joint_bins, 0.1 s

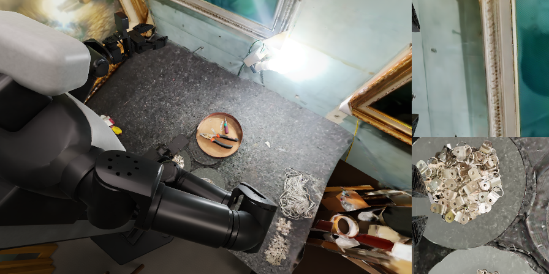R joints -54 -65 116 -149 -117 -16 -77, 116 -157 61, 0 0 -100, -18 -98 0, 21. L joints -2 9 2 -121 10 42 -5, 597 225 243, 96 -14 -23, -15 -99 0, 92. Camera 58 -395 951, 30 21 -93, 57 -82 0

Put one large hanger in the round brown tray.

131 131 129 135 130 128 132 58 128 128 128 128 128 128 128 255
